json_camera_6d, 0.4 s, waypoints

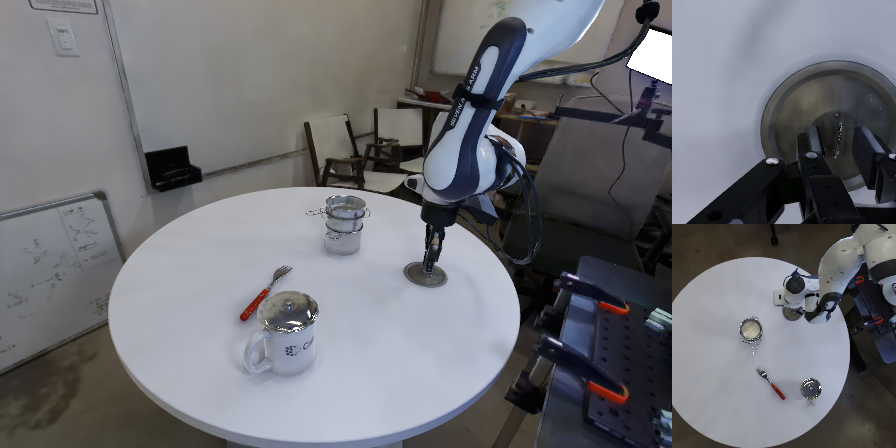R 212 93 777, -4 89 46, -22 44 -87, 26. Camera 463, 5 -88 -47
{"arm": {"position": [0.212, 0.093, 0.777], "rotation": [0.974, 0.140, -0.180, -0.224, 0.439, -0.870], "gripper": 0.026}}

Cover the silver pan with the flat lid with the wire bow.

{"arm": {"position": [0.210, 0.102, 0.781], "rotation": [0.967, 0.157, -0.203, -0.252, 0.442, -0.861], "gripper": 0.025}}
